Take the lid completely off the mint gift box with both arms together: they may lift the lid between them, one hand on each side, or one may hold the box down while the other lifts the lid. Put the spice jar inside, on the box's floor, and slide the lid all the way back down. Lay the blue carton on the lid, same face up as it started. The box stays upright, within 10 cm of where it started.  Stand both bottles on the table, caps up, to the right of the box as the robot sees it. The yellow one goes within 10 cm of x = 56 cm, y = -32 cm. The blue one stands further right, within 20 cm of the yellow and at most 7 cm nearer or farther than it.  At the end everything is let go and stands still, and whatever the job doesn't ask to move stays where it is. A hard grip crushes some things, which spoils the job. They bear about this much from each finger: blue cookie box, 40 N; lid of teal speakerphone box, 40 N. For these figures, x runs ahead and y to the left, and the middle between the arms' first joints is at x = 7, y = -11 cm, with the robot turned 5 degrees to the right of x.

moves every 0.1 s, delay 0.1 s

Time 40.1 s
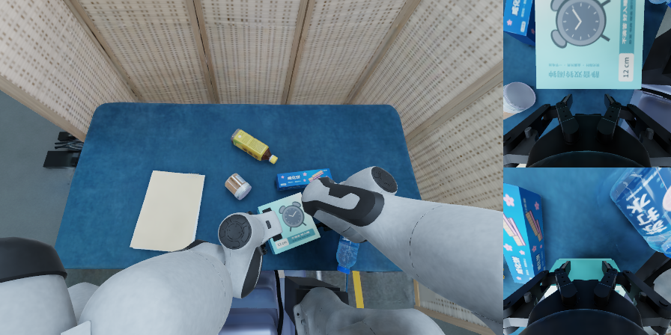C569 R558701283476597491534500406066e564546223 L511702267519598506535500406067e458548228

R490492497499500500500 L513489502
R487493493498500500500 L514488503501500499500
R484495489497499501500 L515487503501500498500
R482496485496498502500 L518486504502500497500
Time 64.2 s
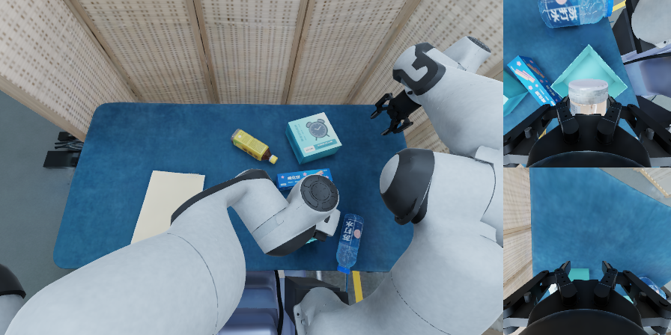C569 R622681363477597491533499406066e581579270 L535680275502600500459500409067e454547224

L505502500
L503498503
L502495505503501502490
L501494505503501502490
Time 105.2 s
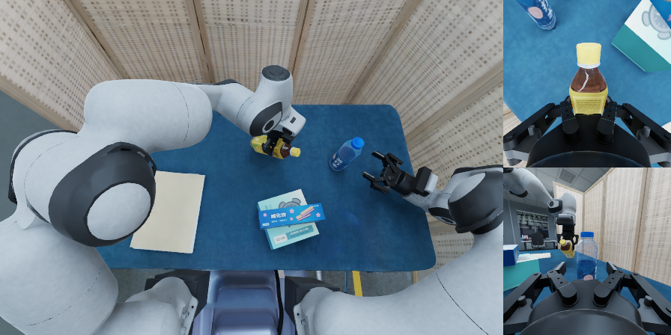C569 R607683328416493554554499584085e611586259 L528687342514598486443497418056e446572275

L564468487473503459490
L565465488472503458490
L565463489472503457490
L564460490472502456490
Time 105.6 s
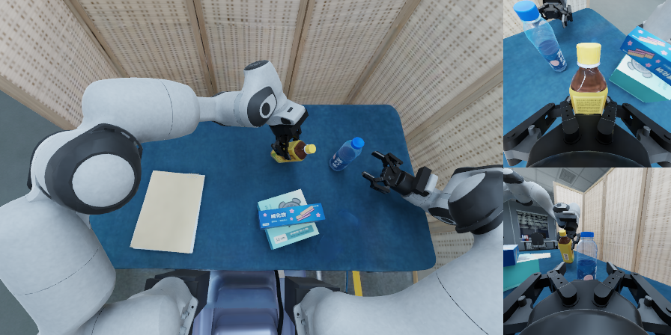C569 R607683328416493554554499584085e611586259 L544683336546580462440495420056e438582283

L557468494475502460490
L549475497478501464490
L534489502485500474490
L522500506490500481490
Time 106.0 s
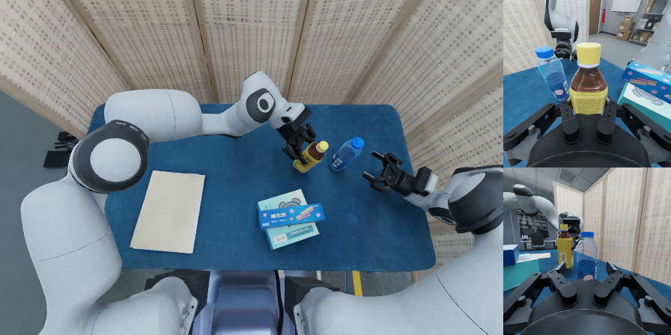C569 R607683328416493554554499584085e611586259 L558681330566552445438496422056e435599291

L514502508494500487490
L511499508497500490490
L509494508498501492490
L507492507499501493490
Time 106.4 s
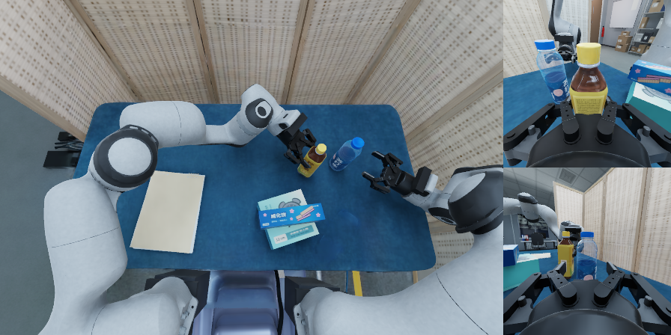C569 R607683328416493554554499584085e611586259 L561688330570542443438496421056e435610294

L506495507501501495490
L505500506501501496490
L505500506501500497490
L505500506501500497490
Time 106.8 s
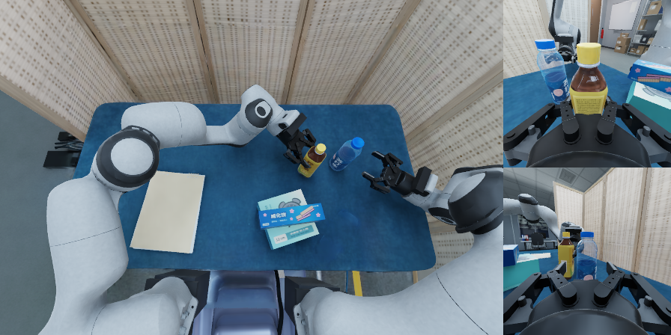C569 R607683328416493554554499584085e611586259 L561688331570541442438497422056e435611295

L505500506501500497490
L505500506501500497490
L505500506501500497490
L505500506501500497490
L504500506501500497490
L504500506501500497490
L503500504
L501500502501500498490
L501500502501500498529
L501500502501500498529
L501500502501500498529
L502498502501500498521
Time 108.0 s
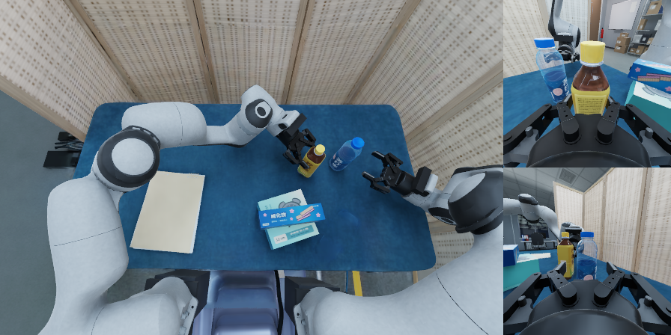C569 R607683328416493554554499584085e611586259 L560689330570542442438496422069e435612295

L503495502501500497512
L503494502
L503495502
L503496502
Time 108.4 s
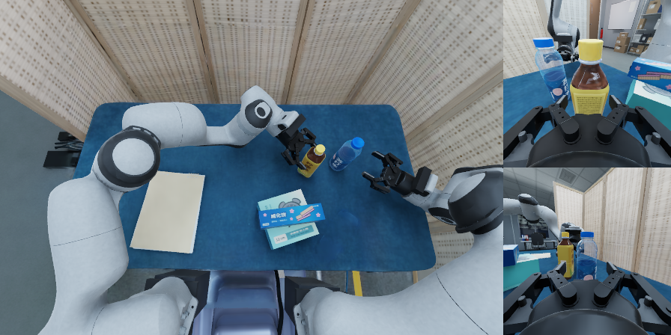C569 R607683328416493554554499584085e611586259 L561689330571541442437498422085e435612295

L502497502
L502497501
L501498501
hold
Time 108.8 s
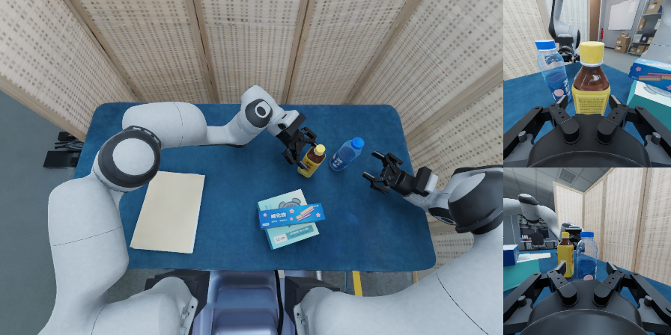C569 R607683328416493554554499584085e611586259 L561689331571540442438499422085e435612295

hold
L495496504
L490492508
L479484516
L469477521
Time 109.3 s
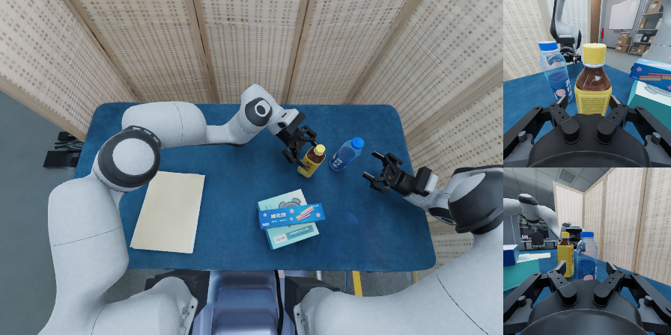C569 R607683328416493554554499584085e611586259 L561688333572541443438499421085e435611295

L462470523
L460465523
L470463514
L481463505498502503500
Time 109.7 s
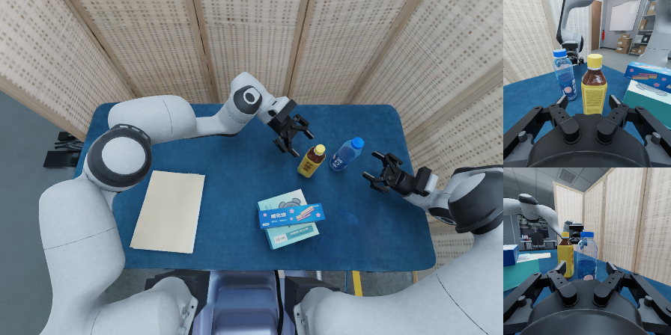C569 R607683328416493554554499584085e611586259 L552680341573540444439501421085e432609294

L490474497498502503500
L495485493498502503500
L495494492498502503500
L494499492498501503500
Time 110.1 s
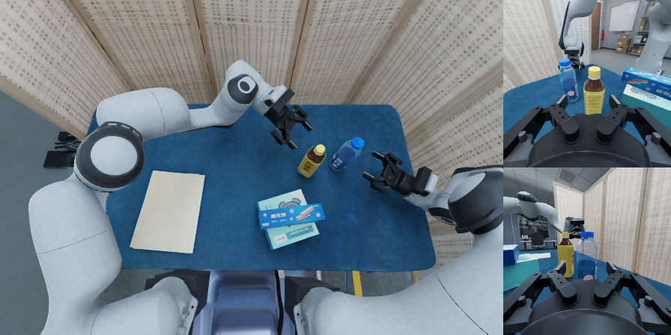C569 R607683328416493554554499584085e611586259 L550673343573540444439502421085e430606293

L494500492497501503500
L494501493498501503500
L494501494
L494501496
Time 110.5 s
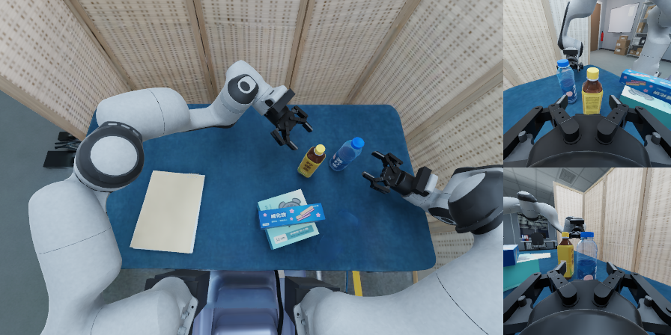C569 R607683328416493554554499584085e611586259 L550672342572539443438499422085e430606293

L495500498
L496500499
L498500500
hold
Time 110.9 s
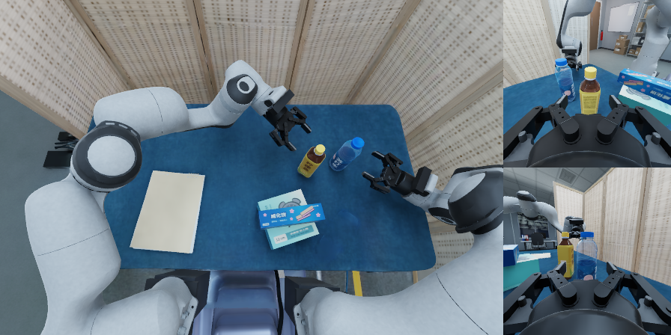C569 R607683328416493554554499584085e611586259 L549672341571540442438498422085e430604293

hold
hold
hold
hold
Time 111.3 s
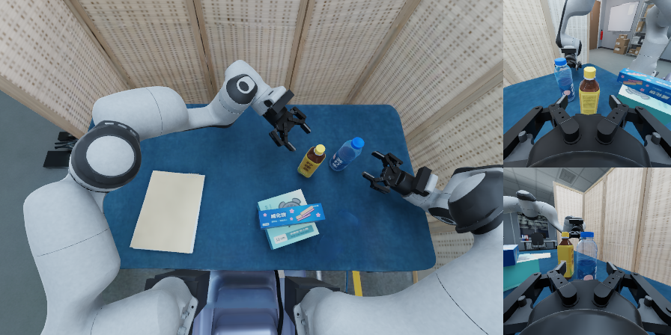C569 R607683328416493554554499584085e611586259 L548672341571541442438498422085e430604293

hold
hold
hold
hold
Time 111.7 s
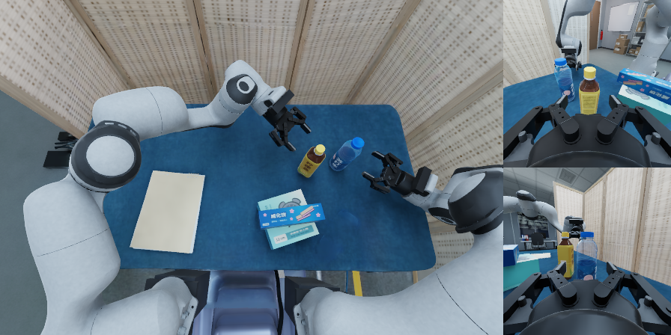C569 R607683328416493554554499584085e611586259 L548672341571541442438498422085e430604293

hold
hold
hold
hold
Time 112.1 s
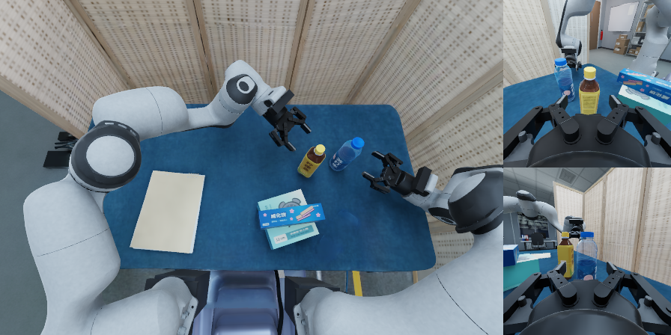C569 R607683328416493554554499584085e611586259 L548672341571541442438498422085e430604293

hold
hold
hold
hold
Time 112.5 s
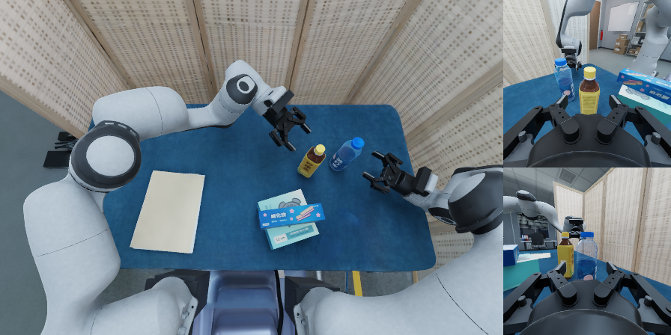C569 R607683328416493554554499584085e611586259 L548672341571541442438498422085e430604293

done
